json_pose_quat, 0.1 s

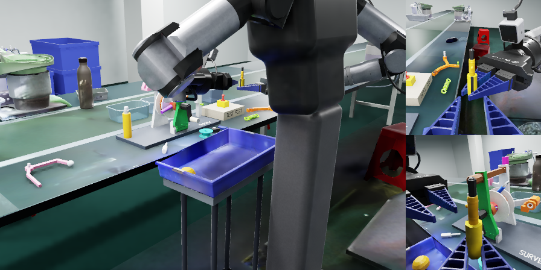R 240 -63 189, 70 71 2, 71 -70 -12, 16. L 235 -14 219, 1 -99 -10, -100 -2 8, 31. Camera -569 1004 473, 64 -69 -33, -73 -68 1
{"right": {"position": [0.240, -0.063, 0.189], "rotation": [0.313, -0.661, -0.231, -0.641], "gripper": 0.016}, "left": {"position": [0.235, -0.014, 0.219], "rotation": [0.490, 0.547, -0.501, 0.458], "gripper": 0.031}}

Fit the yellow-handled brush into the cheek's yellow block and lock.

{"right": {"rotation": [0.313, -0.661, -0.231, -0.642], "gripper": 0.000}, "left": {"position": [0.230, -0.015, 0.222], "rotation": [0.539, 0.579, -0.442, 0.423]}}
